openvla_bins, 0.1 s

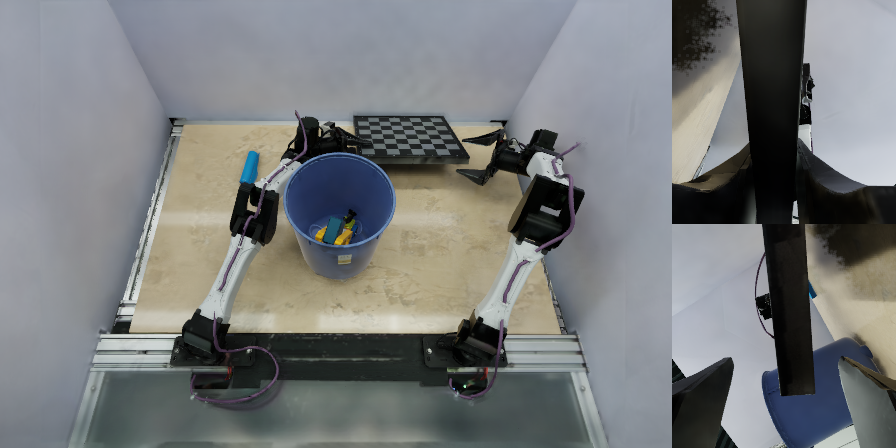R 363 -194 1047, -80 -33 50, -1 85 53, 86. L 91 -230 1108, 94 -18 27, 2 -81 -59, 23. Camera 958, 1 -48 -88

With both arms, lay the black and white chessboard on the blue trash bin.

127 124 138 127 127 128 255 128 128 128 128 128 128 0
